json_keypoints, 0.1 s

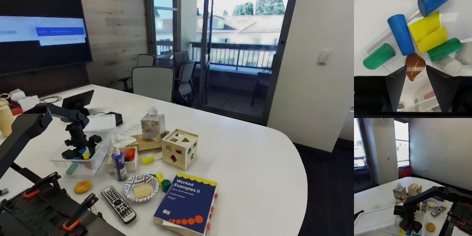R 443 251 41, 5 -12 -99, 100 -8 6, 43. Camera -10 -533 640, 79 44 -43, 48 -87 -1
{"arm": {"points": [436.0, 265.5, 160.3, 411.3, 253.7, 39.3, 473.7, 248.9, 43.3]}}

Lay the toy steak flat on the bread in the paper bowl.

{"arm": {"points": [435.8, 266.6, 154.7, 411.5, 254.4, 33.7, 473.9, 249.7, 37.9]}}
